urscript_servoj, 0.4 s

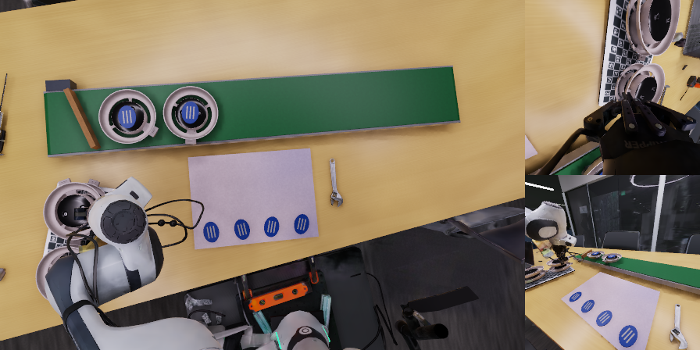R joints 48 20 0 -118 42 155 14, 437 513 89, 3 47 -88, 6 88 47, 6. Camera 459 171 893, 5 -10 -99, -8 -99 9
servoj([0.8319, 0.3537, -0.0049, -2.0543, 0.7390, 2.7028, 0.2495])
rq_move(236)

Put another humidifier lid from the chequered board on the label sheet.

servoj([0.7336, 0.1519, -0.0520, -2.2550, 0.7502, 2.6317, 0.1123])
rq_move(255)
